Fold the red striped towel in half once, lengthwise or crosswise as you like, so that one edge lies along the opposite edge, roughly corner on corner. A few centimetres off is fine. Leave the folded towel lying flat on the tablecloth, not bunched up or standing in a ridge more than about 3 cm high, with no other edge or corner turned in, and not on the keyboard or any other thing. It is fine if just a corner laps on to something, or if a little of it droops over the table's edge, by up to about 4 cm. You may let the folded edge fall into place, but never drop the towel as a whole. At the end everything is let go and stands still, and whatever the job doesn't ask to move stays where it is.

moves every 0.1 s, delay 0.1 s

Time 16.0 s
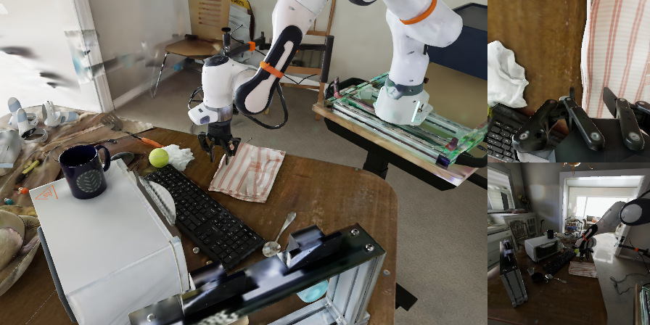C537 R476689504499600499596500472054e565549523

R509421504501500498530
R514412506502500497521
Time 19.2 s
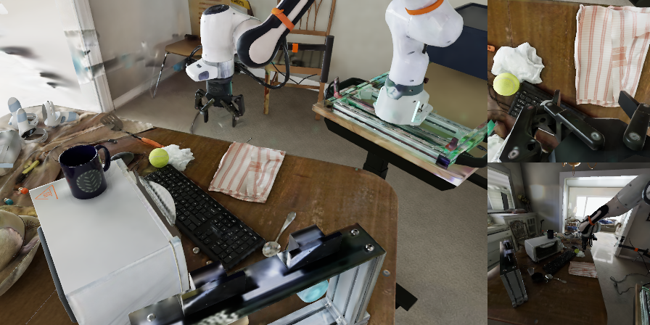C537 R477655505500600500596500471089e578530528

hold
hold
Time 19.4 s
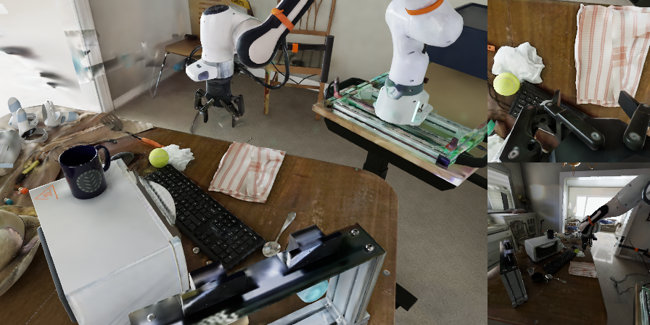C537 R477656505500600500596500471089e578530528

hold
hold
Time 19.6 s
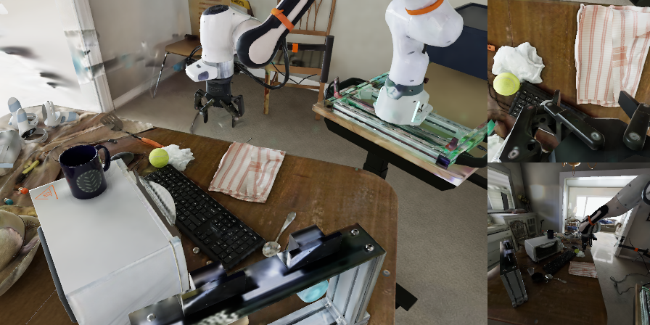C537 R477656505500600500596500471089e578530528

hold
hold
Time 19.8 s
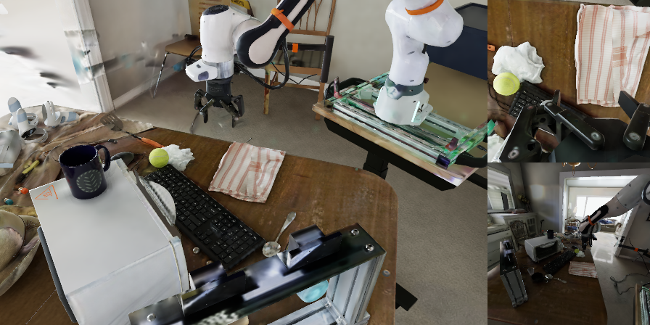C537 R477656505500600500596500471089e578530528

hold
hold
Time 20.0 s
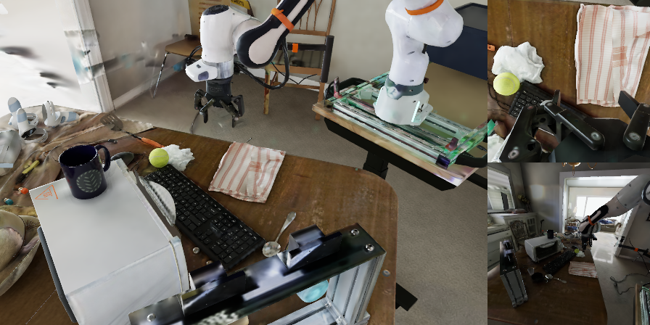C537 R477656505500600500596500471089e578530528

done
